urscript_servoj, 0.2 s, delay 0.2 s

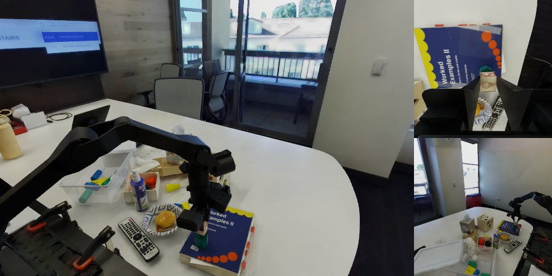R joints -34 148 117 -58 6 51, 397 -289 131, -4 -10 -99, -100 -8 5, 25. Camera -10 -533 640, 79 44 -43, 48 -87 -1
servoj([-0.5941, 2.5800, 2.0401, -1.0047, 0.1085, 0.8916])
rq_move(181)

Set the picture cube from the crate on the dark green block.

servoj([-0.5932, 2.5943, 2.0294, -0.9826, 0.1075, 0.8926])
rq_move(204)
